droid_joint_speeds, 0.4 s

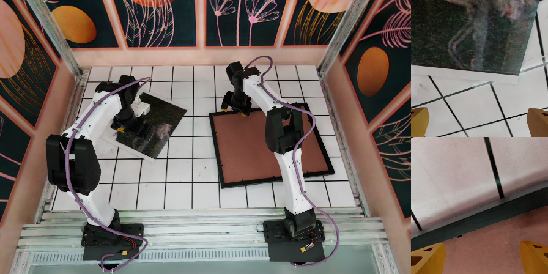R joints 21 139 123 -65 -1 35, 478 -136 42, 13 7 -99, -28 -95 -10, 60. L joints -11 101 84 -70 0 11, 327 243 124, 5 -1 -100, -37 -93 -1, 78. Camera -165 1 948, 50 -1 -87, -2 -100 0

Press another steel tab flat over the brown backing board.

[-0.01, 0.00, -0.05, 0.05, -0.01, 0.00, 0.35, 0.00, 0.00, 0.00, 0.00, 0.00, 0.00, 0.14]
